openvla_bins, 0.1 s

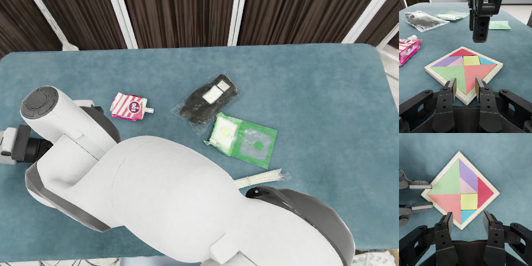R -278 68 782, -1 37 93, 100 -6 3, 45. L -368 70 843, 90 16 41, 0 93 -37, 29. Camera 833, 0 -37 -93

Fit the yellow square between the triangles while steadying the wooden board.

128 128 124 128 128 128 135 127 127 124 128 128 128 88
